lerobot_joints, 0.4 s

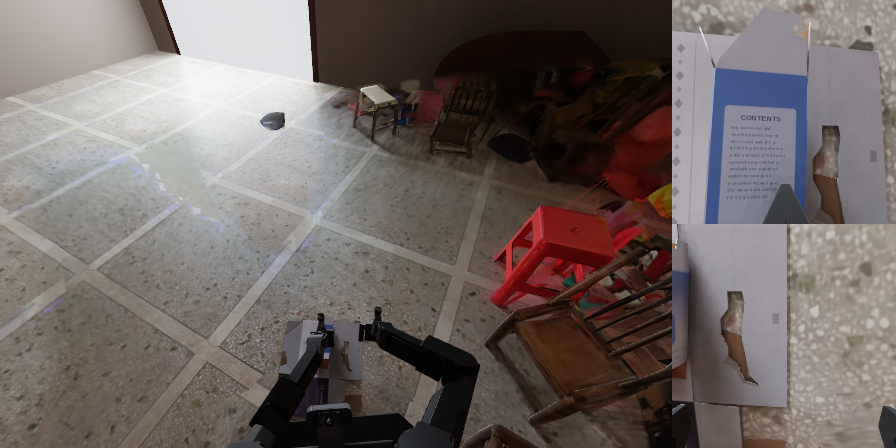R joints -53 36 80 -86 -96 -51 41, 483 -184 217, 25 14 -96, -11 -98 -17, 95. L joints 27 1 -37 63 31 24 -49, 523 11 157, 49 -23 -84, -11 -97 20, 0. Camera -48 -16 1464, 70 -3 -71, -5 -100 -1
{"right_j1.pos": -52.7, "right_j2.pos": 35.6, "right_j3.pos": 79.5, "right_j4.pos": -86.1, "right_j5.pos": -95.5, "right_j6.pos": -50.7, "right_j7.pos": 40.7, "right_grip.pos": 95, "left_j1.pos": 27.3, "left_j2.pos": 0.7, "left_j3.pos": -37.3, "left_j4.pos": 62.8, "left_j5.pos": 30.7, "left_j6.pos": 24.4, "left_j7.pos": -49.0, "left_grip.pos": 0}

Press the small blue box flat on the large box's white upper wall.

{"right_j1.pos": -52.7, "right_j2.pos": 35.6, "right_j3.pos": 79.6, "right_j4.pos": -86.1, "right_j5.pos": -95.6, "right_j6.pos": -50.7, "right_j7.pos": 40.7, "right_grip.pos": 96, "left_j1.pos": 27.1, "left_j2.pos": 0.9, "left_j3.pos": -37.4, "left_j4.pos": 63.0, "left_j5.pos": 30.8, "left_j6.pos": 24.3, "left_j7.pos": -48.9, "left_grip.pos": 0}
